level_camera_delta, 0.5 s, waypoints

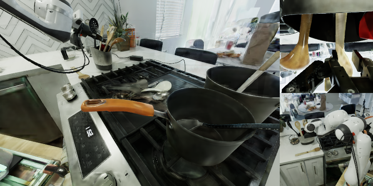R -259 119 849, 61 53 59, -67 -5 74, 32. Camera 311, -2 55 83, 100 3 0

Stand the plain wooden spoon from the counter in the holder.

R469474471500505504499
